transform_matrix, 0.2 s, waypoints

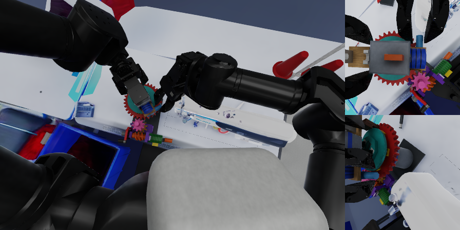R 301 151 215, -35 33 -87, -70 -72 1, 26. L 347 260 232, 1 0 -100, -71 70 0, 58. Camera 149 58 863, 20 5 -98, 24 -97 0
right matrix: 0.626 -0.696 -0.352 0.301 -0.610 -0.718 0.334 0.151 -0.485 0.005 -0.874 0.215; gripper: 0.026
left matrix: -0.705 -0.710 0.006 0.347 -0.710 0.705 0.002 0.260 -0.006 -0.003 -1.000 0.232; gripper: 0.058

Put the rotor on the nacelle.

right matrix: 0.626 -0.696 -0.352 0.301 -0.610 -0.718 0.334 0.150 -0.485 0.005 -0.874 0.215
left matrix: -0.710 -0.704 0.000 0.344 -0.704 0.710 0.000 0.258 0.000 0.000 -1.000 0.232; gripper: 0.060
